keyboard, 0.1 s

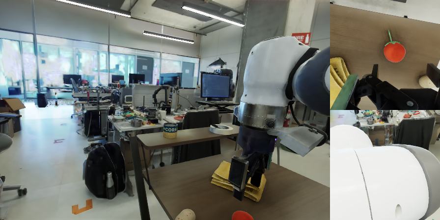R 214 253 351, -1 100 1, -79 0 -61, 84. Camera 371, 1 17 98, 100 -5 0

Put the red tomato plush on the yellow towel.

> d1 f1
